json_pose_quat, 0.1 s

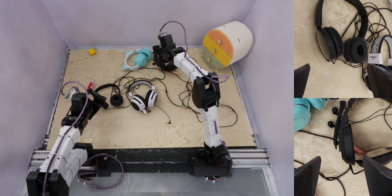R 554 -80 118, 68 16 -71, 20 -98 -2, 67. L 261 266 111, 77 -1 -64, 48 -65 59, 90. Camera -161 15 954, 48 0 -88, -1 -100 0
{"right": {"position": [0.554, -0.080, 0.118], "rotation": [0.047, -0.921, -0.091, -0.377], "gripper": 0.067}, "left": {"position": [0.261, 0.266, 0.111], "rotation": [0.180, 0.824, 0.375, 0.384], "gripper": 0.090}}

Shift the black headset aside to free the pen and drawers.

{"right": {"position": [0.566, -0.080, 0.120], "rotation": [0.040, -0.918, -0.095, -0.382], "gripper": 0.066}}
